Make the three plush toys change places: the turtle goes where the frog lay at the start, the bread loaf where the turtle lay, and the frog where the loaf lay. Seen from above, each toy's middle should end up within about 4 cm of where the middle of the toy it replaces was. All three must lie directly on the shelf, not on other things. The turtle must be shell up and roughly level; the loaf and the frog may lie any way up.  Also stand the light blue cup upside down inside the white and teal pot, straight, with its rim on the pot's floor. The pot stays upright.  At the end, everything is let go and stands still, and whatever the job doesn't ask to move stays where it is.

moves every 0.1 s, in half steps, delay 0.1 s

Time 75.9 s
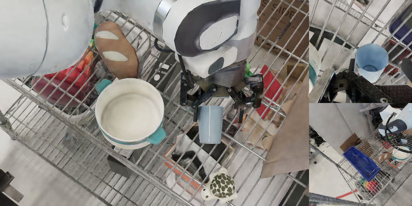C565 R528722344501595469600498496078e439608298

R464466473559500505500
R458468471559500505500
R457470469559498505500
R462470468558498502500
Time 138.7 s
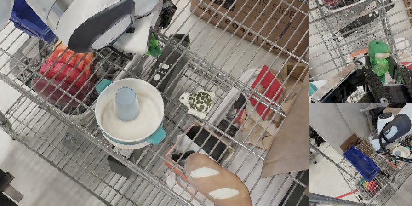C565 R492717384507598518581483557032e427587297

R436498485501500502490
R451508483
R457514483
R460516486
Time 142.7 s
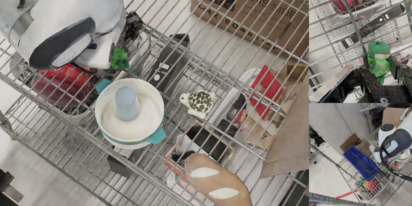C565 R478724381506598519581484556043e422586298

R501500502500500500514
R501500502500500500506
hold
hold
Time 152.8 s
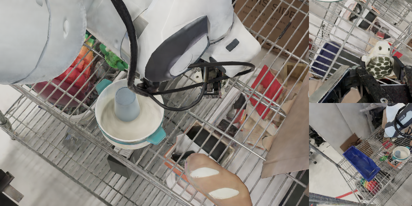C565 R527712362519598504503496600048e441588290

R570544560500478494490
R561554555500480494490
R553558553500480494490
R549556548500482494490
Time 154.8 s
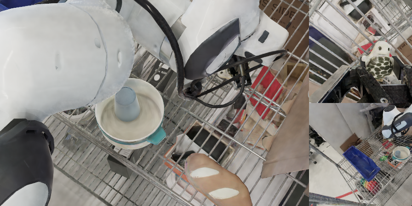C565 R539726372520598507482496598048e451610291

R505498506
R501494504
R498494501
R496496499
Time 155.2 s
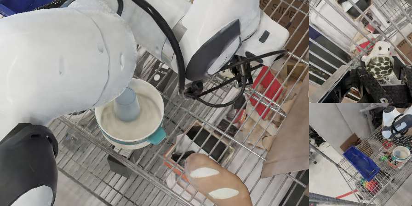C565 R540726373521597508483495598048e451612291

R497498495
R495500494
R495500494
R495500494
R495500494
R495500494
R495500494
R497498495
R497498497
R497496497
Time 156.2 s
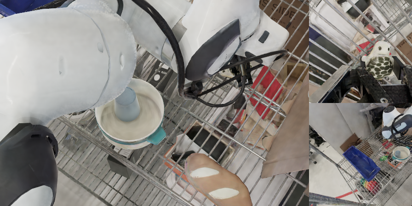C565 R540726373521597508483495598048e451612291

R499496498
R498496499
R498496499
R498496499
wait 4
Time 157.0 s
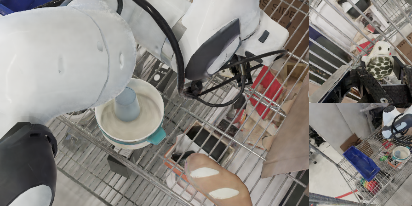C565 R540726373521597508483495598048e451611291

hold
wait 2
R502500499500500500526
R502500499500500500526
R502500499500500500526
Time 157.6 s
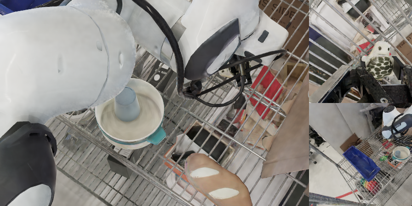C565 R540726373521597508483496598050e451611291

R502500499500500500520
R502500499500500500512
R501500498
R501500498
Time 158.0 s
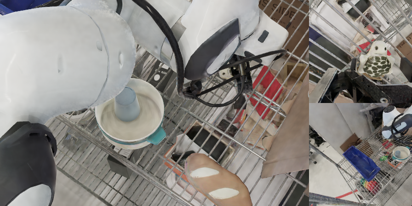C565 R540726373521597508483496598073e451611291

R500500500
R502500501
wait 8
R496466493499500502500
R489430486499500504500
R475394465497500510500
R456368445494500515500
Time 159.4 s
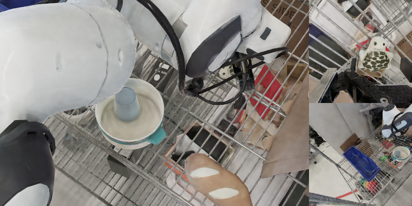C565 R540722373521597508484495599074e451607290

R432368419493498517500
R412376401492498519500
R420418416494498515500
R410430411495498517500
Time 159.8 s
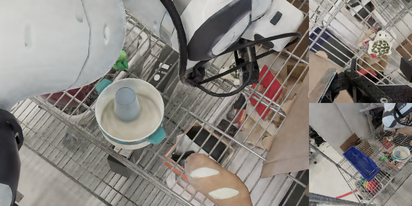C565 R536703365516599505485497599074e448589286

R402432409495498517500
R395422398495498517500
R390408392494498519500
R393400396497498518500
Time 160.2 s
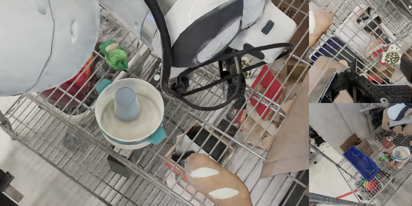C565 R526693352509600502485500599074e442573279

R400398400497498518500
R427428429499498512500
R453458455500498508500
R474486476
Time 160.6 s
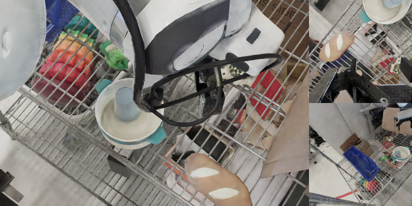C565 R515680340501600499485501599074e436559269

R486502490
R495506496
R498504501
hold
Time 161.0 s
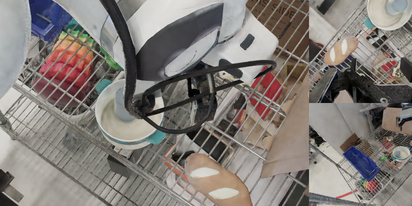C565 R512679337500600499485501599074e434557267

R501498504
R503498505
R503498505
R503498505
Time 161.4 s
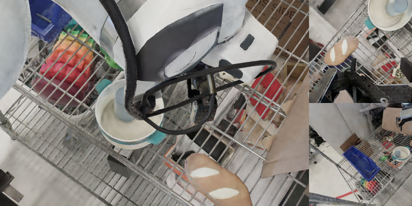C565 R512679337499600499484501599074e434557267

R503498505
R503498505
R503498505
R501500502
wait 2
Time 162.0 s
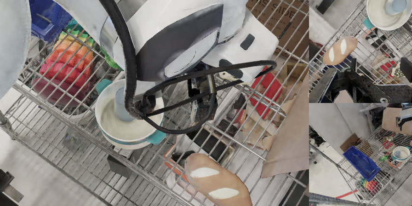C565 R512679338500600500484500599074e434557267

hold
hold
hold
hold
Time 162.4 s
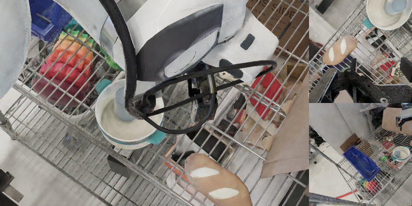C565 R512679338500600500484500599074e434557267

hold
hold
hold
hold
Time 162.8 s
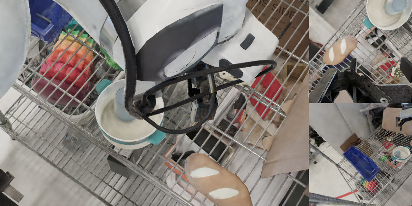C565 R512679338500600500484500599074e434557267

hold
hold
hold
hold
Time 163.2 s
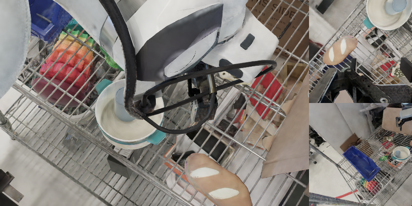C565 R512679338500600500484500599074e434557267

done
